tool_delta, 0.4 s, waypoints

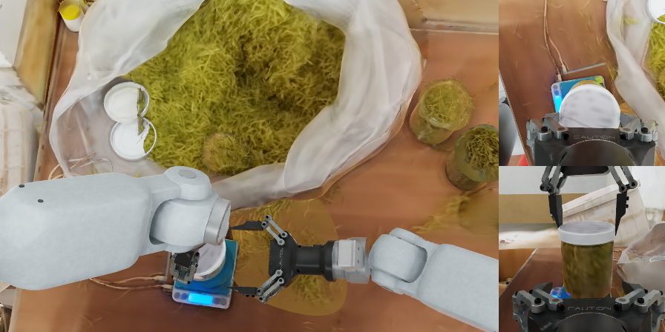R -39 1165 191, -96 28 8, 8 0 100, 101. L -83 1099 195, 1 100 1, 33 -1 94, 87. Camera 1250, 0 96 29, 100 0 0

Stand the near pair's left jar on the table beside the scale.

R487503420471497511501 L633480500501501443494
